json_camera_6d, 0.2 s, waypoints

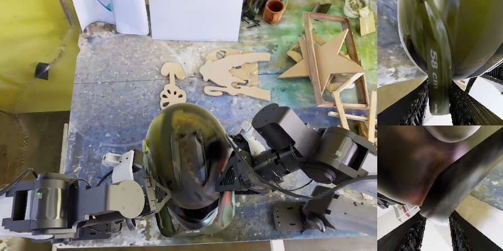R 78 130 636, -69 48 53, 70 30 64, 39. L -59 149 637, 60 8 80, 75 -39 -53, 34. Camera 830, 0 -37 -93
{"right": {"position": [0.078, 0.130, 0.636], "rotation": [-0.151, -0.821, 0.551, 0.704, 0.302, 0.643], "gripper": 0.039}, "left": {"position": [-0.059, 0.149, 0.637], "rotation": [-0.268, -0.918, 0.292, 0.754, -0.388, -0.529], "gripper": 0.034}}

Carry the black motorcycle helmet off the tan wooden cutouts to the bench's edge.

{"right": {"position": [0.076, 0.125, 0.641], "rotation": [-0.133, -0.827, 0.546, 0.708, 0.307, 0.637], "gripper": 0.000}, "left": {"position": [-0.051, 0.143, 0.639], "rotation": [-0.252, -0.935, 0.248, 0.754, -0.351, -0.556], "gripper": 0.000}}
